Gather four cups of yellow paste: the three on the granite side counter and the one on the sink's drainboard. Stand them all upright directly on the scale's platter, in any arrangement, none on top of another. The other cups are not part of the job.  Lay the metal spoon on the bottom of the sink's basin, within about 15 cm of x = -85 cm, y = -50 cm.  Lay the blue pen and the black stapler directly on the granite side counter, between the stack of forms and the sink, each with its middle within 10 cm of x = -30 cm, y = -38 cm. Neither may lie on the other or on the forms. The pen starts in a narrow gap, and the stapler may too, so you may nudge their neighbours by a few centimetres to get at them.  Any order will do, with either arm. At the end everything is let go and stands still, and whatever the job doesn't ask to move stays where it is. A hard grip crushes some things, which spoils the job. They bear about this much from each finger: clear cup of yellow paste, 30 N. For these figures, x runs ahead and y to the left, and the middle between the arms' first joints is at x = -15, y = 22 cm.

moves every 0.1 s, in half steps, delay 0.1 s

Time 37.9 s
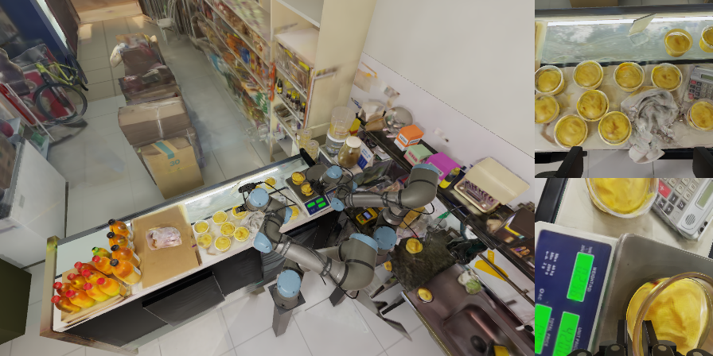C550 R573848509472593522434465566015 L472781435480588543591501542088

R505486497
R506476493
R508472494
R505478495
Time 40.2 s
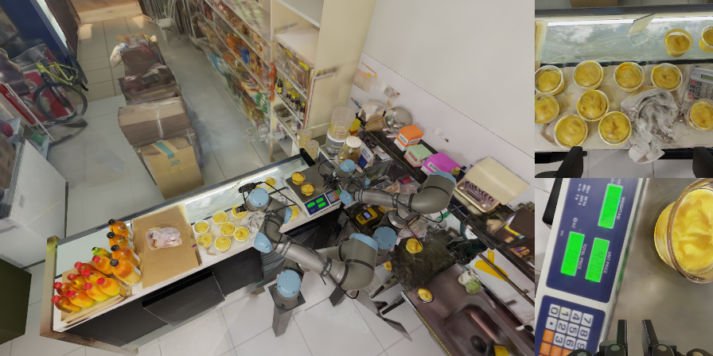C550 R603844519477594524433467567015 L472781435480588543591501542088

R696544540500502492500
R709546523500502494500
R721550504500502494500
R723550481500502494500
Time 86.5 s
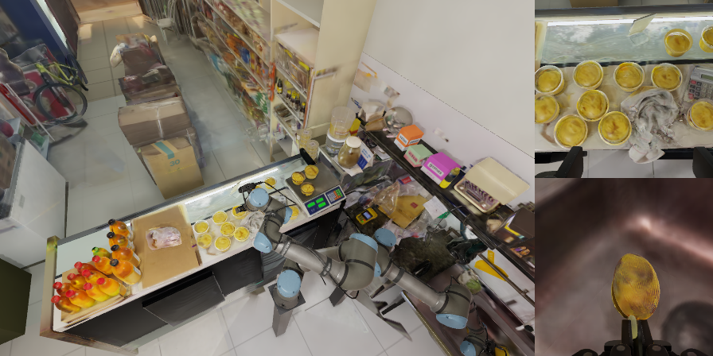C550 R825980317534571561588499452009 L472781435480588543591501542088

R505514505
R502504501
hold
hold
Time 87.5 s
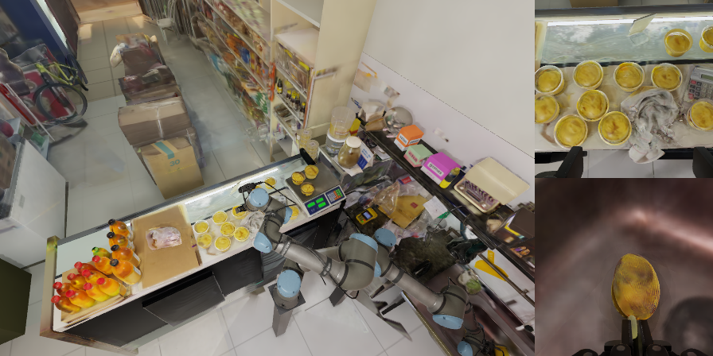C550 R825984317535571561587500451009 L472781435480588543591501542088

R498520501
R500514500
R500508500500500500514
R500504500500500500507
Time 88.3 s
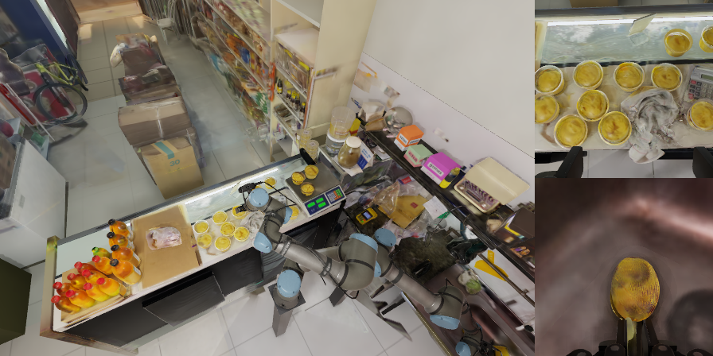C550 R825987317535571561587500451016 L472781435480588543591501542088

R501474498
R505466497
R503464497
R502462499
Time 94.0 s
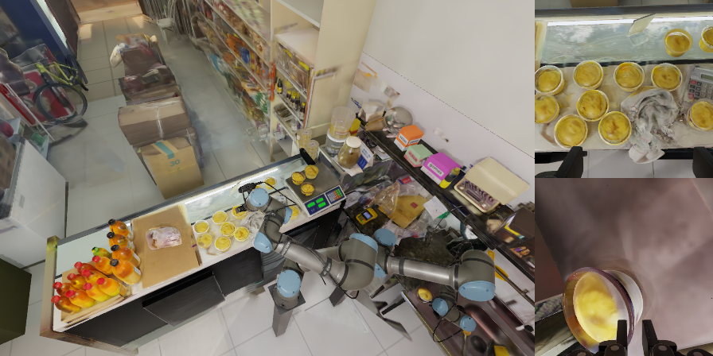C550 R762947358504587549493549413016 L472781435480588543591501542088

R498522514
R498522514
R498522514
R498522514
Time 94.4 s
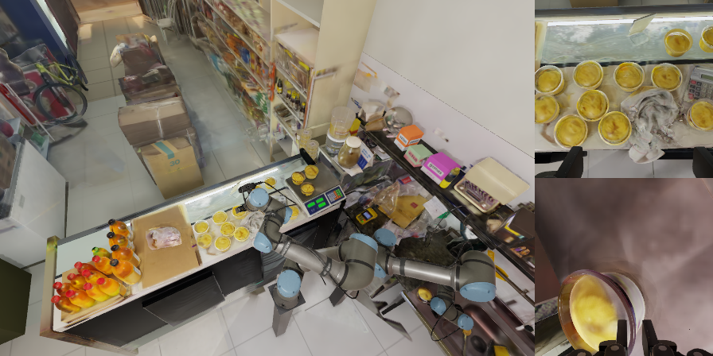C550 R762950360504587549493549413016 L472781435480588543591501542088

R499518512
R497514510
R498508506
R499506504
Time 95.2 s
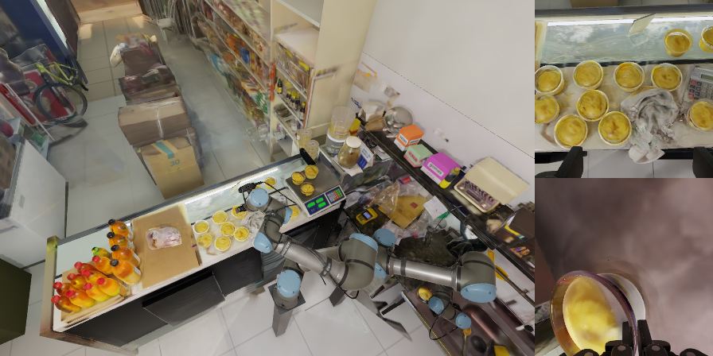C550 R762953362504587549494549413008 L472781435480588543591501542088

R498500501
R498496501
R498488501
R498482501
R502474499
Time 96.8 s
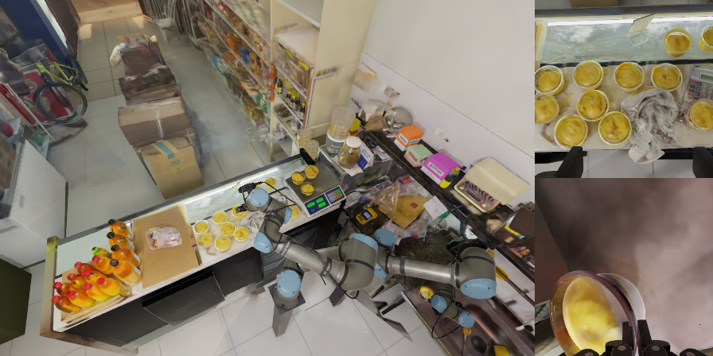C550 R762945362504587549493550413008 L472781435480588543591501542088

R487420486501520498500
R476380481501530498500
R463352482501536498500
R445336487501542496500
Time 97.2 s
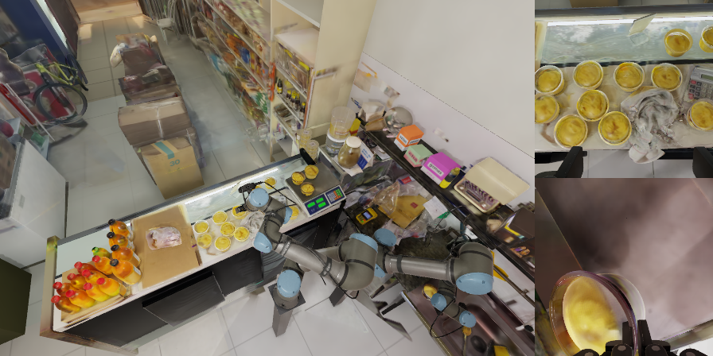C550 R758926359512587548480550416008 L472781435480588543591501542088

R430330498502546494500
R417334507503548495500
R408344519505548495500
R403364528505548495500
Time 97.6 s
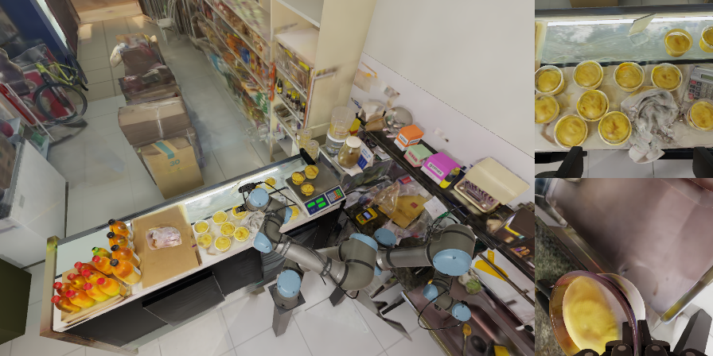C550 R743896360529585544458552426008 L472781435480588543591501542088

R403388536505544495500
R413412537506540493500
R426434536505532495500
R444454531505524495500
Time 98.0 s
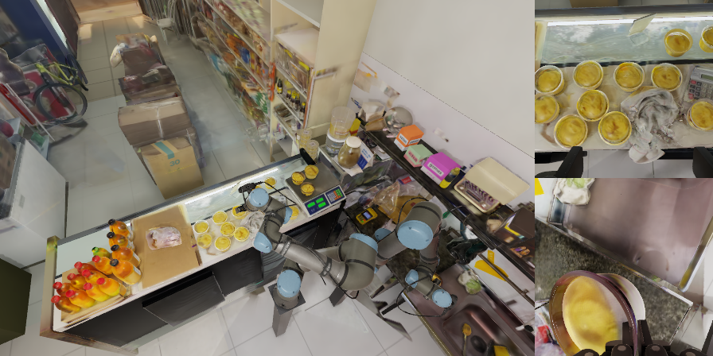C550 R727878367542583538442556441008 L472781435480588543591501542088

R465474522502514499500
R485490510502508499500
R495498503
hold
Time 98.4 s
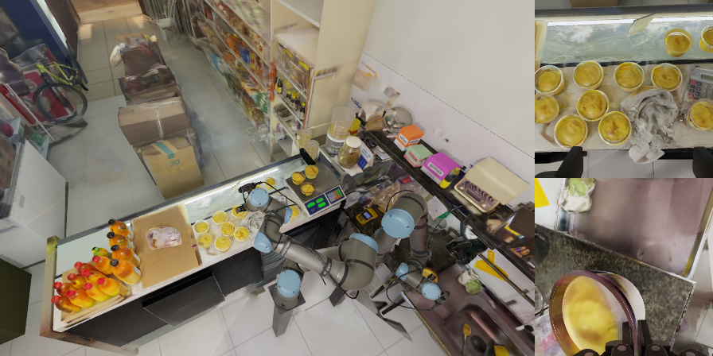C550 R723875369545582536439558446008 L472781435480588543591501542088

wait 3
R501500502
R506498508500496500500
R514496518499492502500
R521494530499488502500
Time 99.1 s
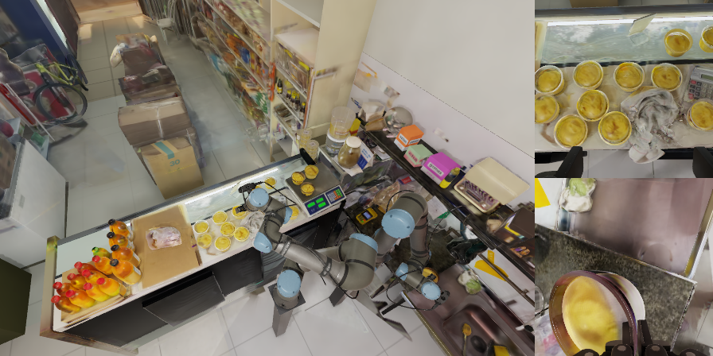C550 R724875371544582537440558445008 L472781435480588543591501542088

R529492539497488503500
R532490550497484503500
R536486559497482503500
R537486572499478504500
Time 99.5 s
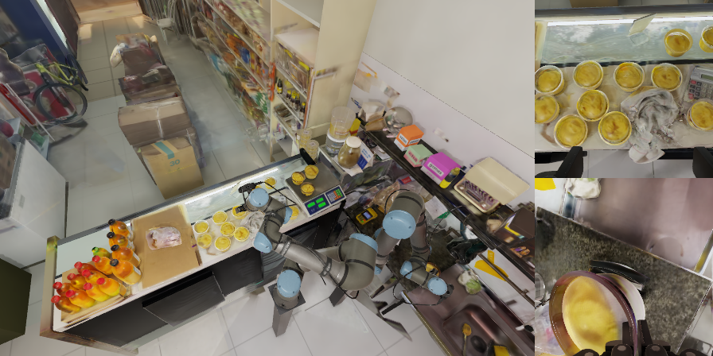C550 R729873379539583540444556438008 L472781435480588543591501542088

R536484582498476506500
R533484592497472505500
R529482599495472505500
R525480608495470503500
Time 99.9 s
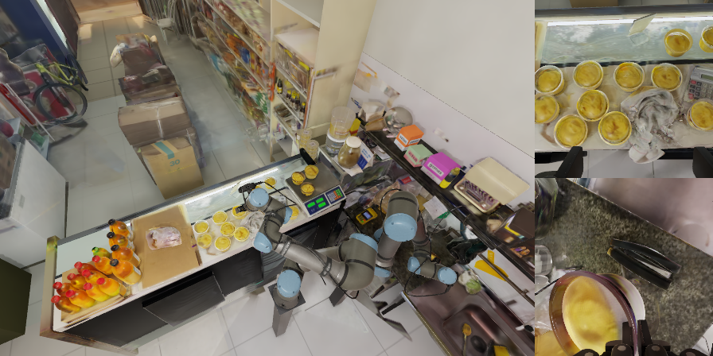C550 R736870395530585544454553429008 L472781435480588543591501542088

R518480617497468503500
R510478623497466503500
R501480627495466503500
R490478628495466503500
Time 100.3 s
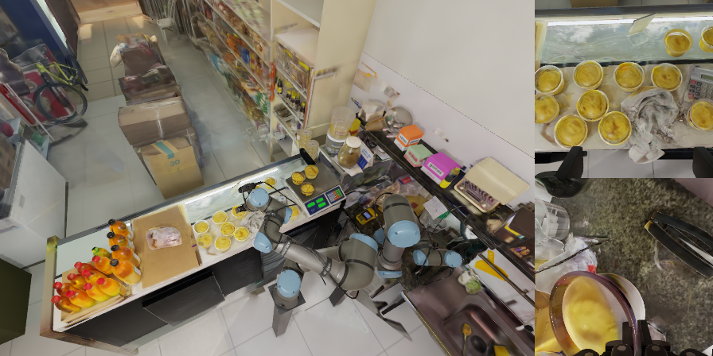C550 R738866417518586547469551420008 L472781435480588543591501542088

R477478631496466501500
R467478630496464501500
R455478629496464499500
R446478624496464499500
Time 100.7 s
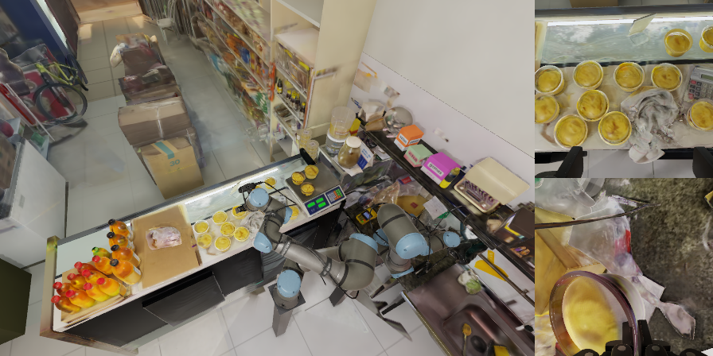C550 R733862441507588548488548413008 L472781435480588543591501542088

R435478619498464499500
R427478611498464499500
R419480602498466499500
R410480594500466500500
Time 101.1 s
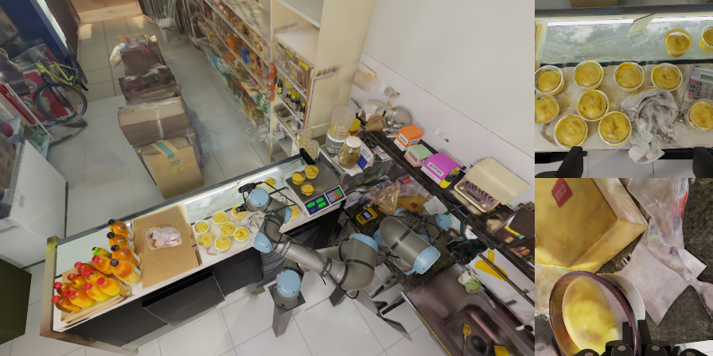C550 R720858462497588547508547412008 L472781435480588543591501542088

R405482584500466500500
R404482573500468500500
R402482565501470498500
R402484555502470501500
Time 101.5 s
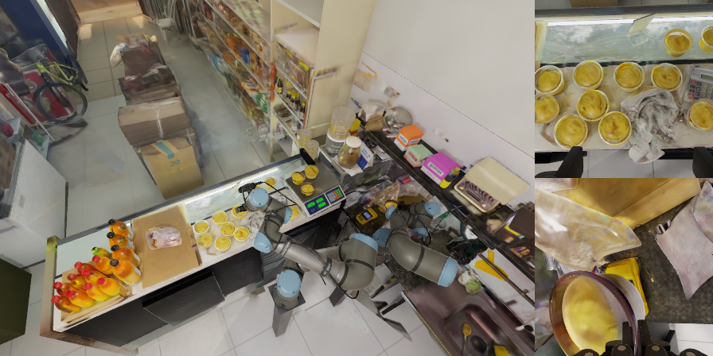C550 R703854477487588546525547416008 L472781435480588543591501542088

R401484544502470501500
R406486535502472501500
R410486527502474501500
R418488521502478501500
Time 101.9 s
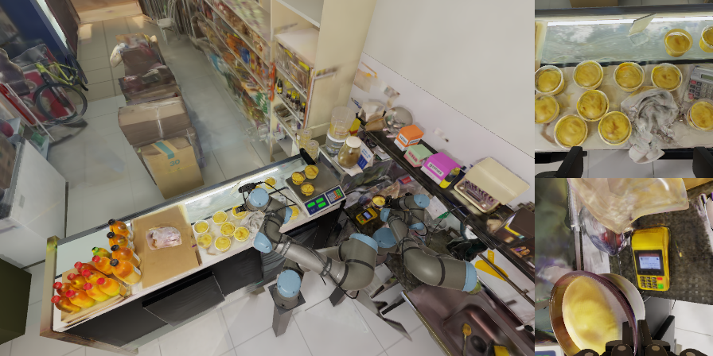C550 R685851484479587544540549423008 L472781435480588543591501542088

R423490517502480501500
R431490510502482501500
R440492507501484502500
R451494503501486502500
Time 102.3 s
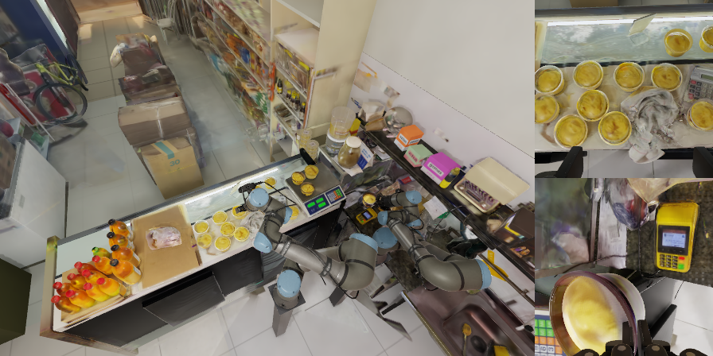C550 R672849486473587542549550428008 L472781435480588543591501542088

R462496502501488502500
R473496501502492501500
R484496500
R492498500
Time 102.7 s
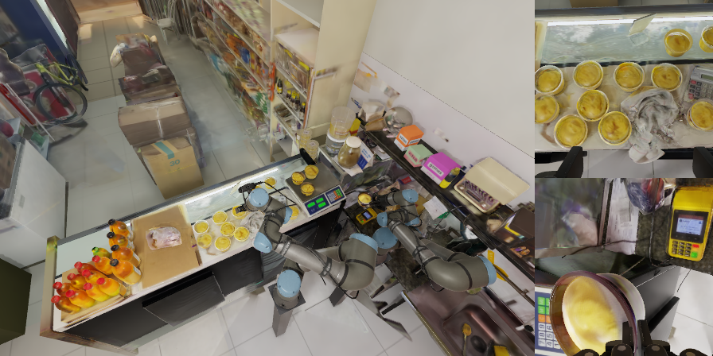C550 R666849487469586541552551432008 L472781435480588543591501542088

hold
hold
hold
hold
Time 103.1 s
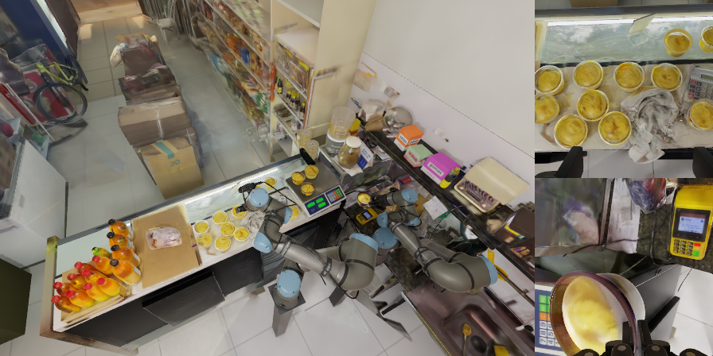C550 R666848487469586541552551432008 L472781435480588543591501542088

R493496511498498499500
R467480537498496499500
R427460578496492499500
R379448612494490498500
R334450631494488498500
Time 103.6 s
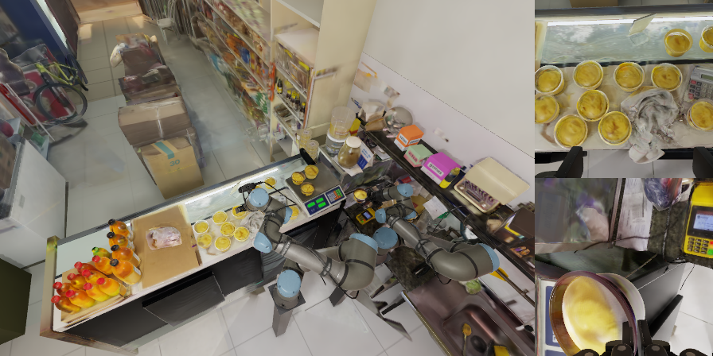C550 R655843498468587537555549433008 L472781435480588543591501542088

R293462629495488497500
R269480612497486497500
R266498584497488497500
R299510556498490499500
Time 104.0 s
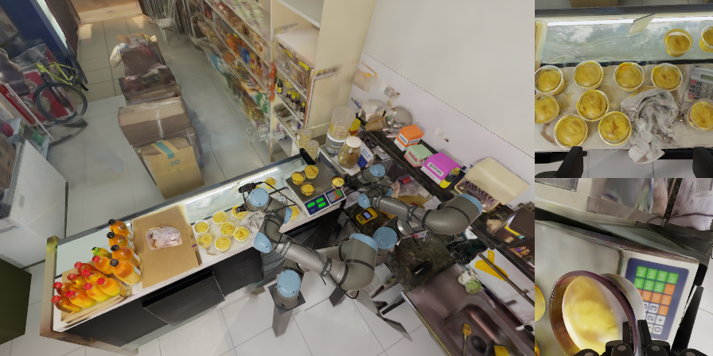C550 R615838519467589532562546436008 L472781435480588543591501542088

R364510528
R439506511
R484500504
hold
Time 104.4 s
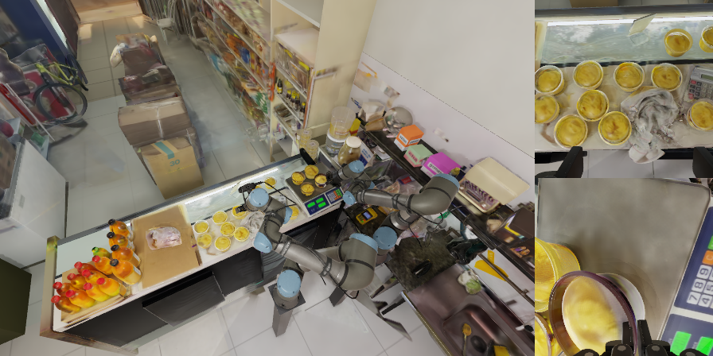C550 R598840522467589531563545437008 L472781435480588543591501542088

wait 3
R500510500499500498500
R500520500
R500526500497500497500
R500526500
R501520498
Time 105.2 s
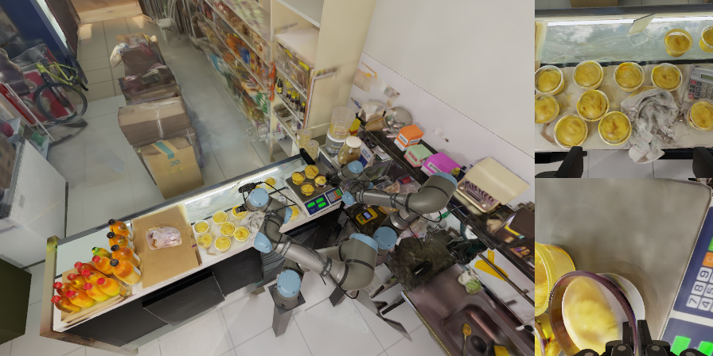C550 R598843522468590530564544437008 L472781435480588543591501542088

R501516498
R501510498
R500508500
R501504498499500498508
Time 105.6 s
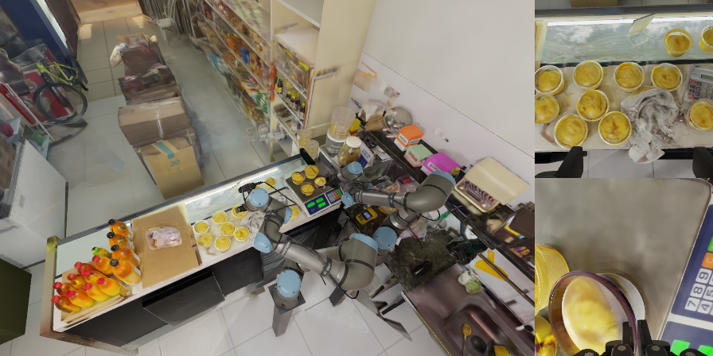C550 R598845523468590530564544437008 L472781435480588543591501542088

R501504498499500498508
R503504497499500498508
R500500500
R503494497
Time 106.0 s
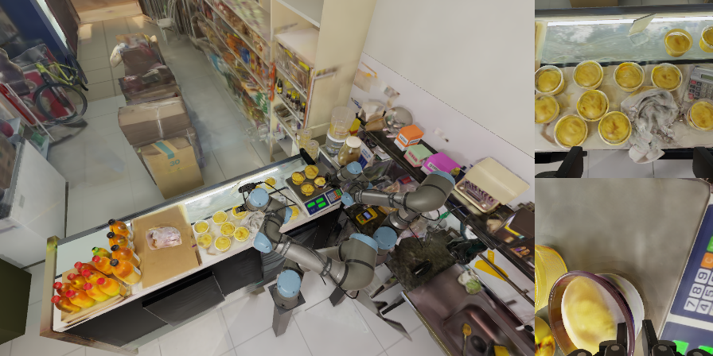C550 R598846522469590529564543436016 L472781435480588543591501542088

R505486495
R508476492
R508472492
R506480493
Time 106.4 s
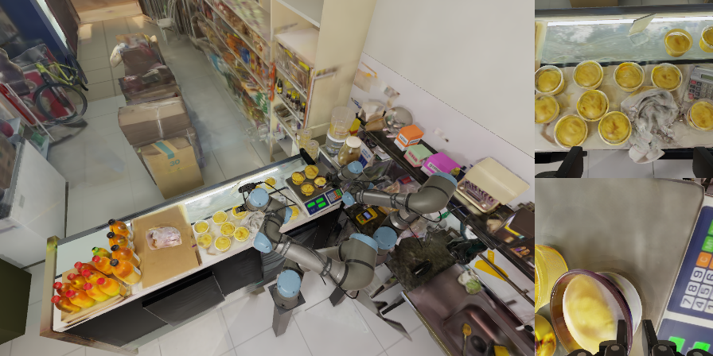C550 R599842521469590529564543436016 L472781435480588543591501542088

R506480493
R508476494
R506478493
R506478493
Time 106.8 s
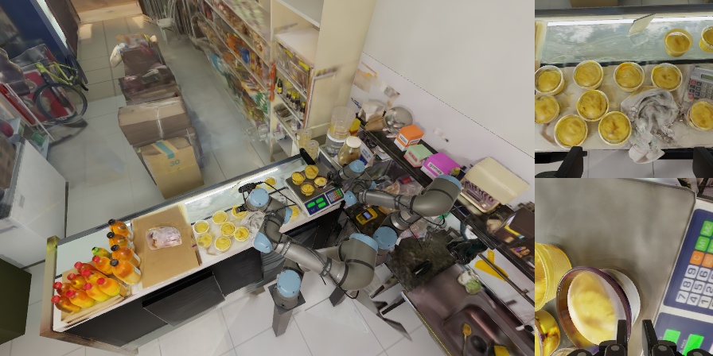C550 R601839520469590529564543436016 L472781435480588543591501542088

R508478492
R508478494
R502488499
R500498500
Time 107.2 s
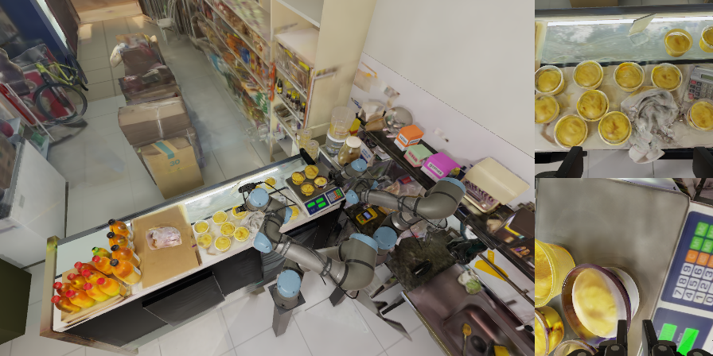C550 R602836519469590529564543436016 L472781435480588543591501542088

hold
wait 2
R573536507499512489500
R728612508498540462500
R710602505497538466500
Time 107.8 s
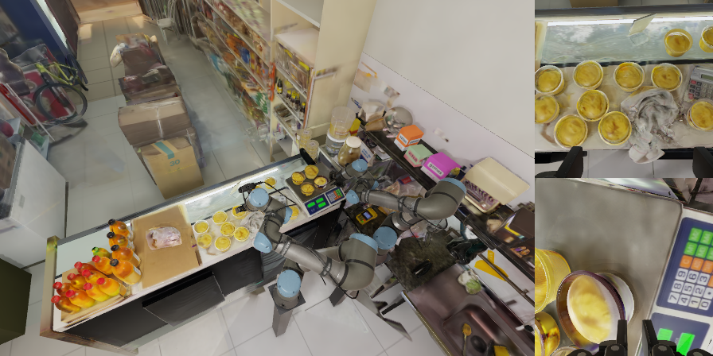C550 R616843520478593531562538431016 L472781435480588543591501542088

R770620473494548455500
R723592457493538463500
R687578459494532469500
R549518486498508491500
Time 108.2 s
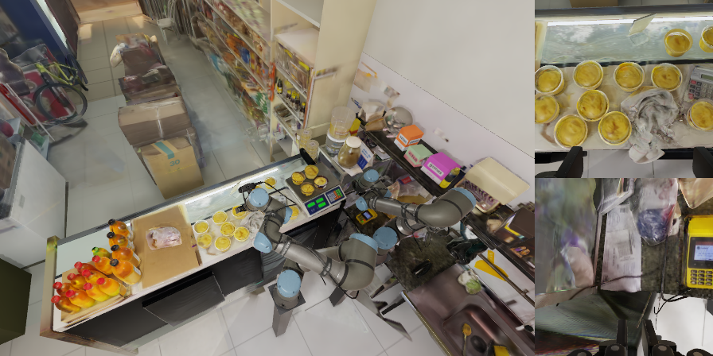C550 R658861514510595529549521415016 L472781435480588543591501542088

hold
hold
hold
R502508501501500498500
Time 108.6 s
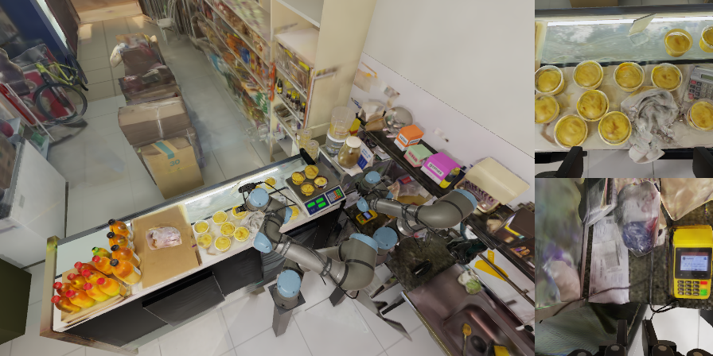C550 R658861514510595529549520415016 L472781435480588543591501542088

R510534501499504489500
R525568500496510476500
R540598498495514464500
R553612494498514454500
R565614489504512447500
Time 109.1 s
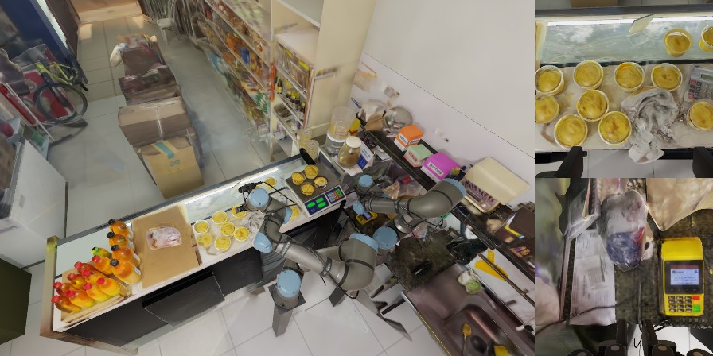C550 R665877514531592526546510412016 L472781435480588543591501542088

R572602486509510442500
R574582487514504442500
R571560490517498445500
R564540494520494449500
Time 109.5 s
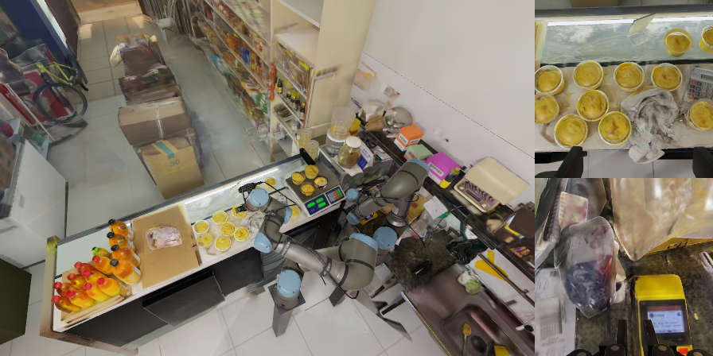C550 R677893512562572531544500410016 L472781435480588543591501542088

R552524499521490460500
R537512502517490469500
R523504500511492482500
R508500500505498491500
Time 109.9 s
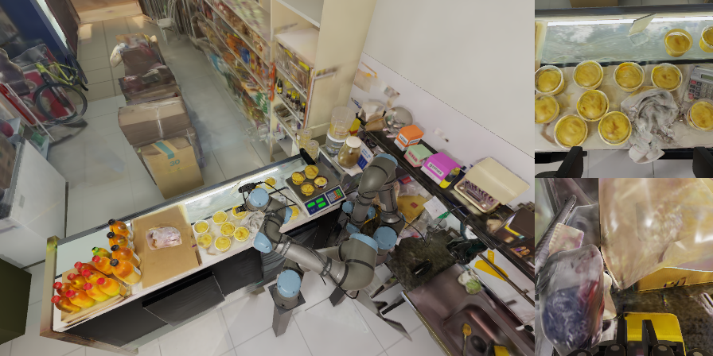C550 R685896512573554541549500413016 L472781435480588543591501542088

hold
hold
hold
hold
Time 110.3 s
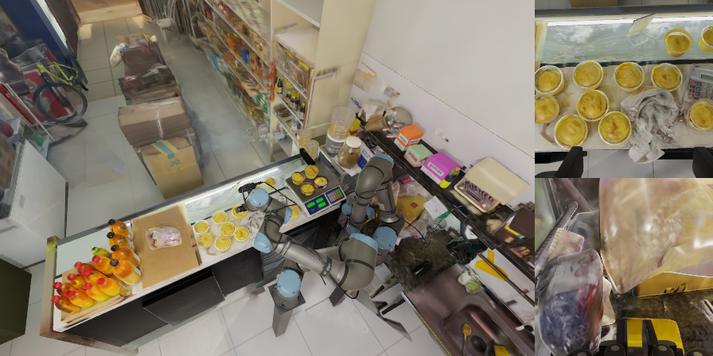C550 R685896512574553542549500413016 L472781435480588543591501542088

R507508504498496499485
R514514510496494501485
R521520514494490498486
R521518516496490499500
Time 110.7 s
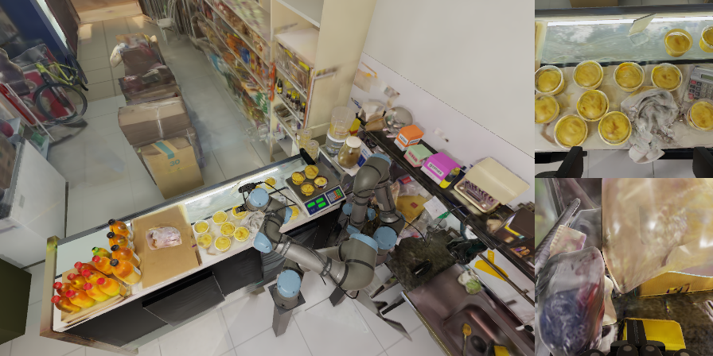C550 R687897514572554543552499415000 L472781435480588543591501542088

R521520516496490499500
R521518516494490498500
R521520514494488498500
R521520514495486497500
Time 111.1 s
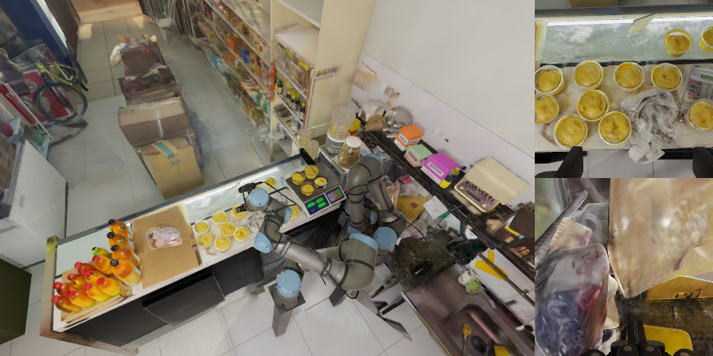C550 R690901517569555547558496419000 L472781435480588543591501542088

R521520514494486498500
R521518514495486497500
R521520516494486498500
R521520514495484497500
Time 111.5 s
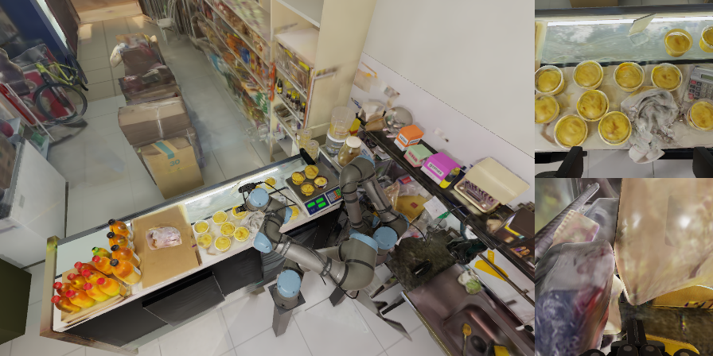C550 R694904520565556551565493424000 L472781435480588543591501542088

R521520516494484498500
R519520513494482498500
R521522514494482498500
R521522514493482496500
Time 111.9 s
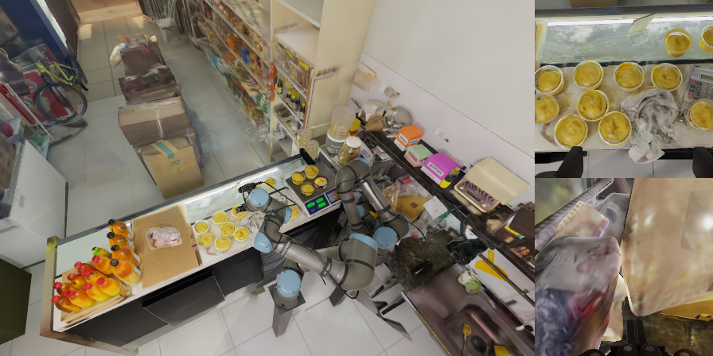C550 R697908523560557556573490432000 L472781435480588543591501542088

R521522516493482496500
R519520515492480498500
R519520513494478498500
R519520513494478498500
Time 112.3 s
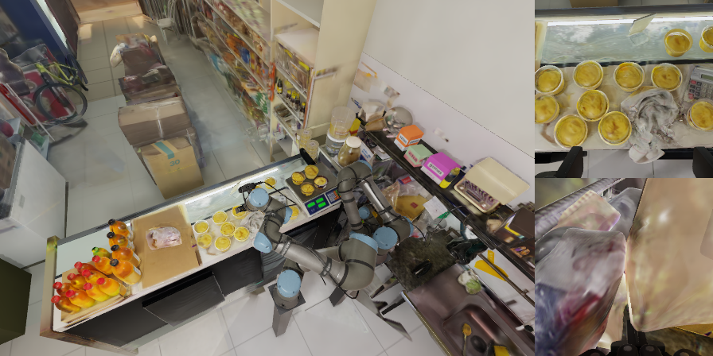C550 R701911525554558561581487442000 L472781435480588543591501542088

R519520515493478496500
R521520516493478496500
R521520516493476496500
R521520516492476498500
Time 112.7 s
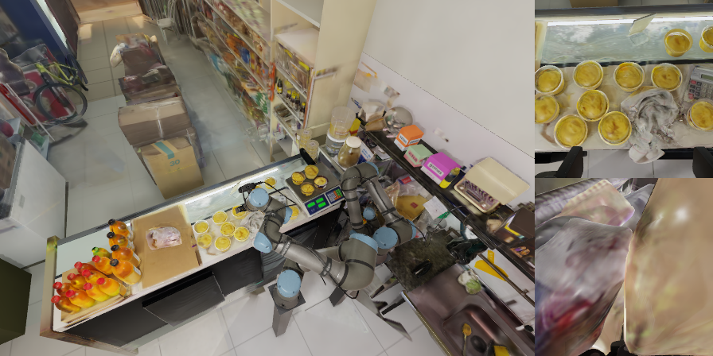C550 R704914528546560566588483455000 L472781435480588543591501542088

R518518517493476496500
R518518517493476496500
R518516517493474496500
R518518517493474496500
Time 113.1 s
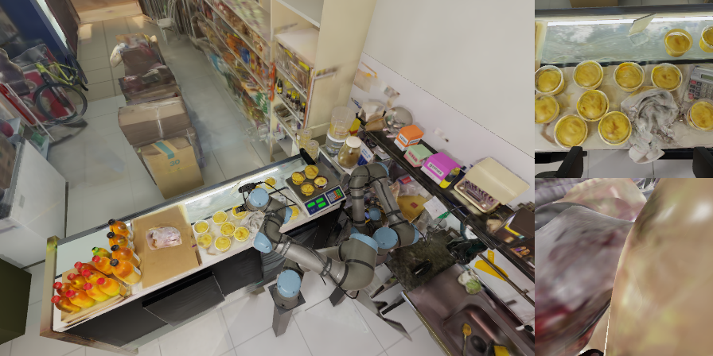C550 R708918531536562569593479470000 L472781435480588543591501542088

R518516519495474497500
R517516521495476497500
R516510519494486498500
R513504520
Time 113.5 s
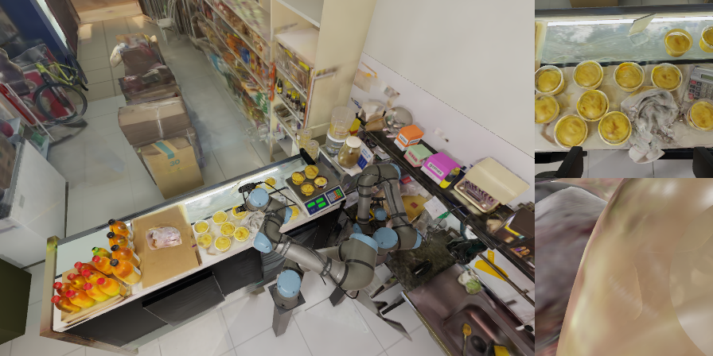C550 R711921535527564572596476485000 L472781435480588543591501542088

R510500517
R508500515
R502502507
R501506502
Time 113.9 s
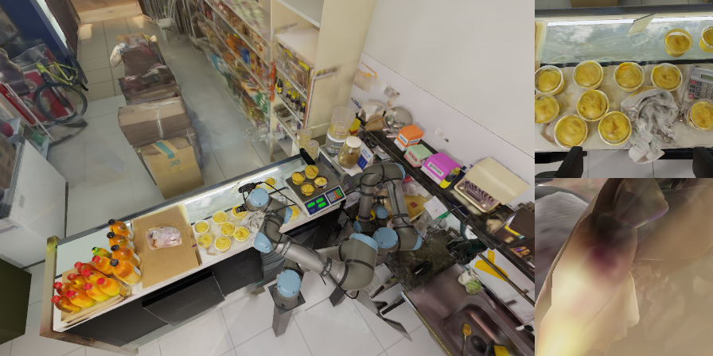C550 R712921537527565571596476485000 L472781435480588543591501542088

R500506500
R500508500
R500506500
R500506500
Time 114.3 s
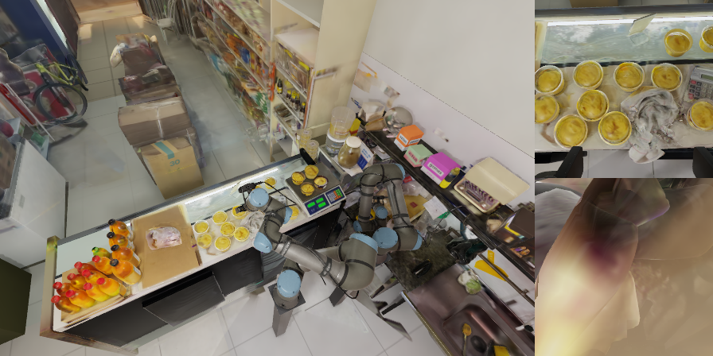C550 R712921537527565571596476485000 L472781435480588543591501542088

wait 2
R501502498
R501502496499502502500
R501502490500506508500
R500502485499510512500
R499502481496512515500
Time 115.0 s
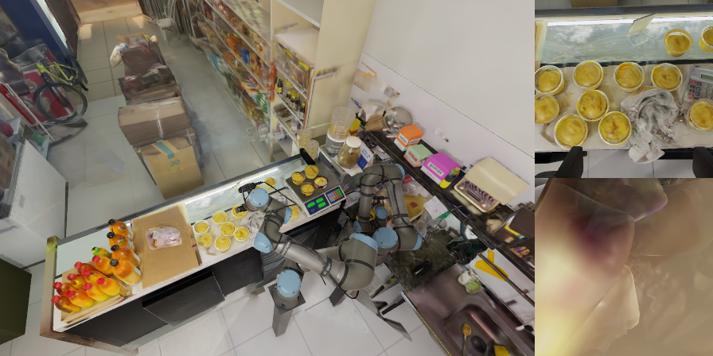C550 R712922536527566570596480482000 L472781435480588543591501542088

R499500481496514515500
R499500479498514516500
R501500480498514516500
R501498482498512514500
